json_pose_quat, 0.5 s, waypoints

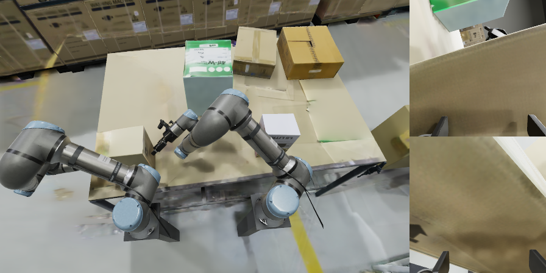R 376 277 138, -48 78 -41, 70 6 -71, 88. L 352 542 141, 9 -100 1, -26 -2 97, 88. Camera -160 -6 1236, 48 -2 -87, -8 -100 -3
{"right": {"position": [0.376, 0.277, 0.138], "rotation": [0.542, -0.685, -0.485, -0.035], "gripper": 0.088}, "left": {"position": [0.352, 0.542, 0.141], "rotation": [0.698, 0.702, -0.059, 0.125], "gripper": 0.088}}

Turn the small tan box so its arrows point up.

{"right": {"position": [0.375, 0.286, 0.138], "rotation": [0.543, -0.684, -0.486, -0.035]}, "left": {"position": [0.353, 0.533, 0.143], "rotation": [0.697, 0.704, -0.061, 0.125]}}
